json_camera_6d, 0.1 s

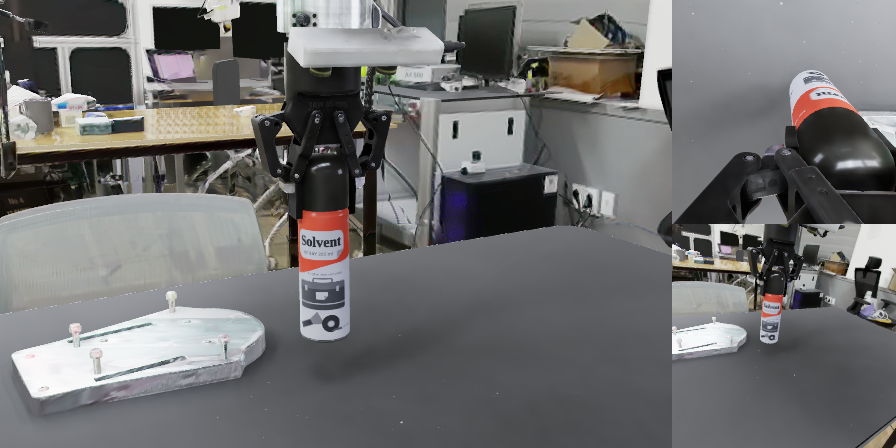R -13 -18 742, 0 96 27, -92 10 -37, 52. Camera 375, 0 -96 -26
{"arm": {"position": [-0.013, -0.018, 0.742], "rotation": [0.387, 0.249, -0.888, -0.922, 0.102, -0.374], "gripper": 0.052}}

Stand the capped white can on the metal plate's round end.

{"arm": {"position": [-0.088, -0.042, 0.792], "rotation": [0.385, 0.250, -0.889, -0.923, 0.105, -0.370], "gripper": 0.012}}
